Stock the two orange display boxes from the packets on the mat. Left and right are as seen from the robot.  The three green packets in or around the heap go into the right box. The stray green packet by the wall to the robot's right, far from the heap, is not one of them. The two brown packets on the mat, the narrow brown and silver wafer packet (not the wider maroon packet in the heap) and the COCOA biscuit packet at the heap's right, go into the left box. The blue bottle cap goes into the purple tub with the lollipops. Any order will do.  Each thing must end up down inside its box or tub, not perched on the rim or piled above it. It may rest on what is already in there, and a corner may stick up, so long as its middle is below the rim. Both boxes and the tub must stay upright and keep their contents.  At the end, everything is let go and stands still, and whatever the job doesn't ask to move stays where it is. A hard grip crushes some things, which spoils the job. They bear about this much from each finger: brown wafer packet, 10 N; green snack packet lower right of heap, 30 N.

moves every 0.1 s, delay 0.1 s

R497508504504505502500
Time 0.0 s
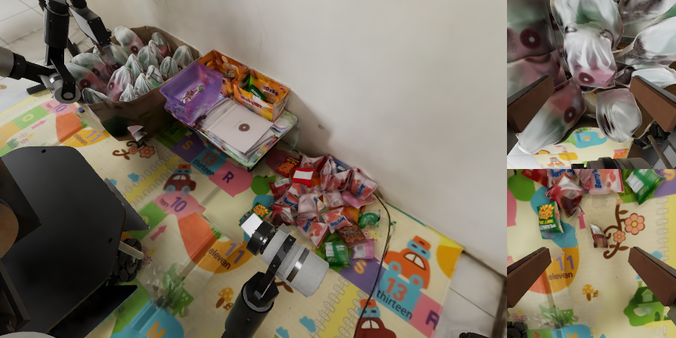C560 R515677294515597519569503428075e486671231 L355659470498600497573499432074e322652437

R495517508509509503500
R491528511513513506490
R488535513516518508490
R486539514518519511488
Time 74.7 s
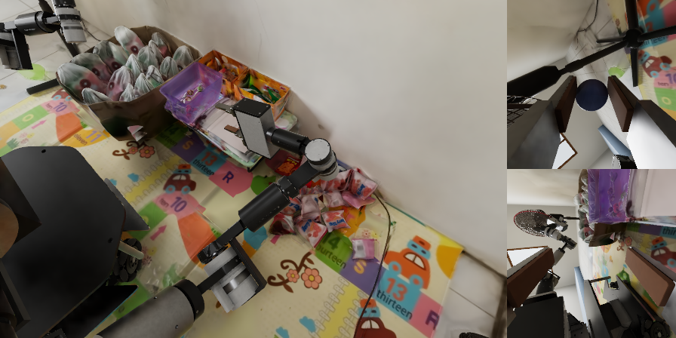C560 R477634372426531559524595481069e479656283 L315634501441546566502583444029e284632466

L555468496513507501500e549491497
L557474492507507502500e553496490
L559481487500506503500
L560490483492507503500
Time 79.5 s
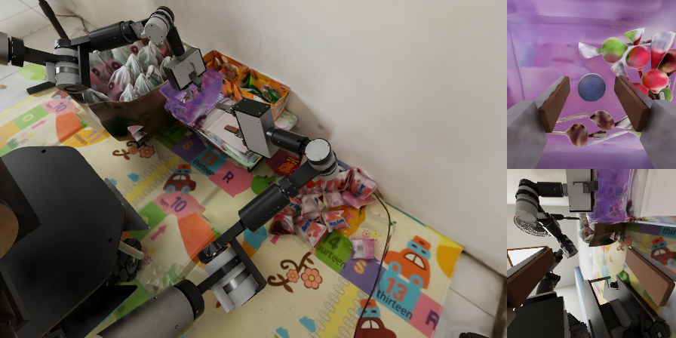C560 R477634372426531559524595481069e479656283 L445679436517598488441500419043e352627432

L501461500
L500451500
L499446501503500500500e507469512
L498443502505500500500e506466512
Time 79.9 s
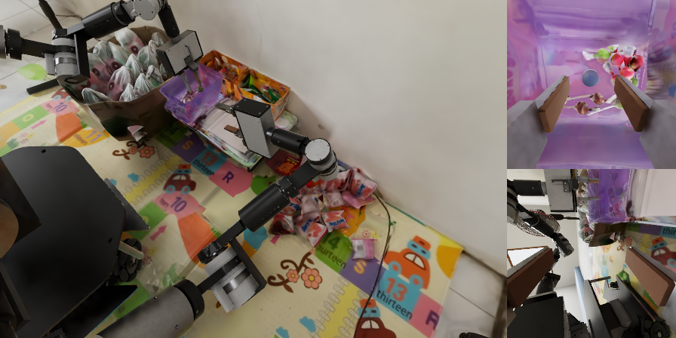C560 R477634372426531559524595481069e479656283 L444661436517598488441500419043e354620434

L492444505510499499500
L488447506515498498500
L488459505515499498500
L490469504514499498500
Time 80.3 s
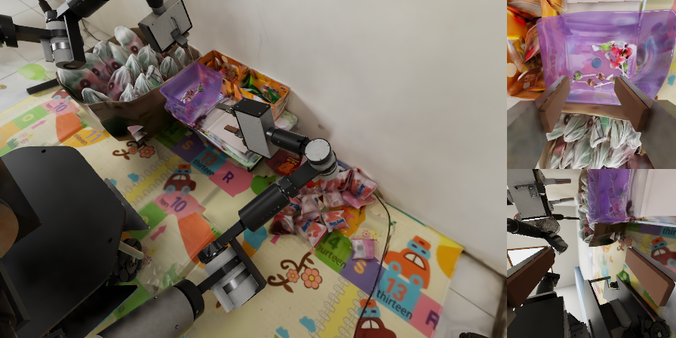C560 R477634372426531559524595481069e479656283 L440638438518598505443515420043e356609438

L494484503507499499500
L499496500
L500500500
hold
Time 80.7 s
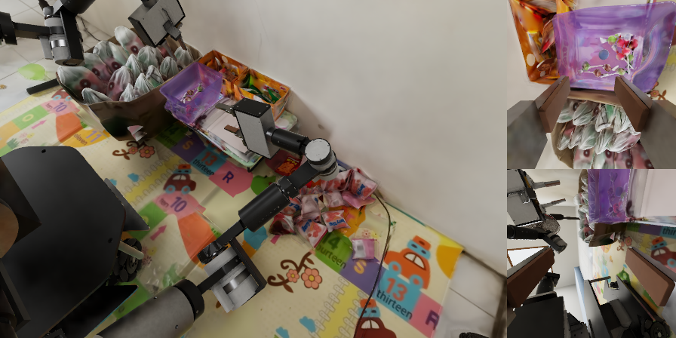C560 R477634372426531559524595481069e479656283 L438632439519597515443523421043e356607439

hold
hold
hold
hold
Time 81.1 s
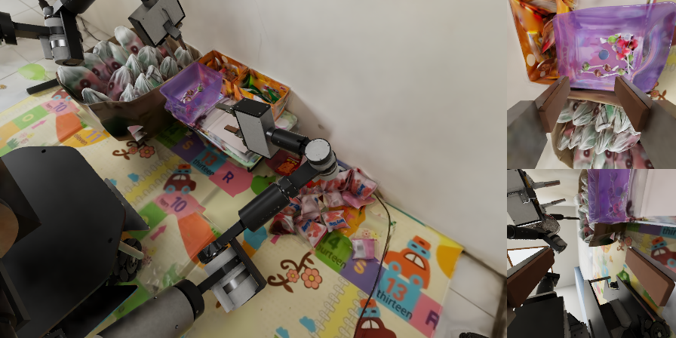C560 R477634372426531559524595481069e479656283 L438632439519597515443523421043e356607439

hold
hold
hold
hold
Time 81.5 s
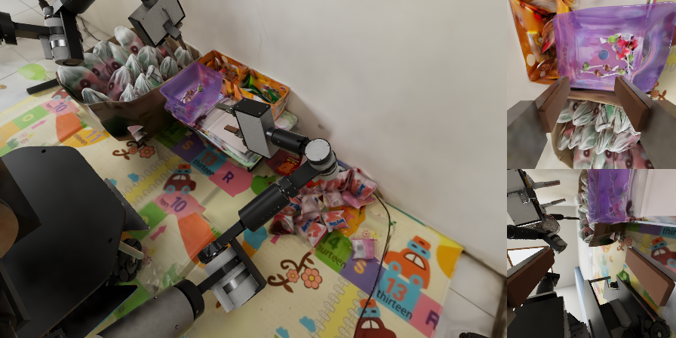C560 R477634372426531559524595481069e479656283 L438632439519597515443523421043e356607439

hold
hold
hold
hold
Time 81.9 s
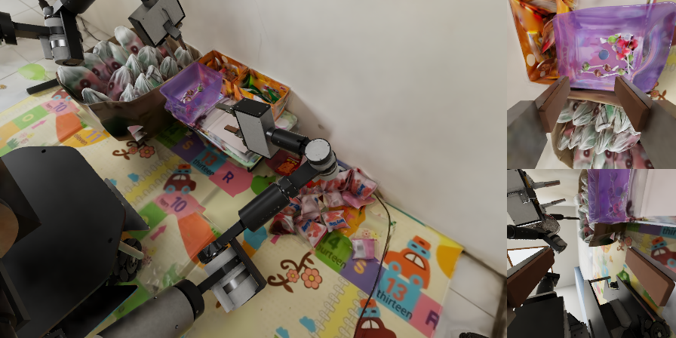C560 R477634372426531559524595481069e479656283 L438632439519597515443523421043e356607439

done
